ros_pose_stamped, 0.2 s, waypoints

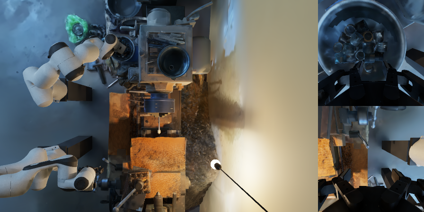R 321 -253 309, -5 1 -100, -100 1 5, 85. L 416 570 -56, -2 1 -100, -50 -87 0, 42. Camera 689 141 1981, 3 0 -100, 100 1 3
right_pose: {position: {x: 0.3206, y: -0.2530, z: 0.3088}, orientation: {x: 0.703, y: -0.711, z: -0.020, w: 0.014}}
right_gripper: {position: 0.0849}
left_pose: {position: {x: 0.4160, y: 0.5703, z: -0.0556}, orientation: {x: -0.966, y: 0.257, z: 0.012, w: 0.003}}
left_gripper: {position: 0.0419}

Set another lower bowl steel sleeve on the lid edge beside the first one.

left_pose: {position: {x: 0.4240, y: 0.5745, z: -0.0791}, orientation: {x: -0.968, y: 0.250, z: 0.004, w: -0.002}}
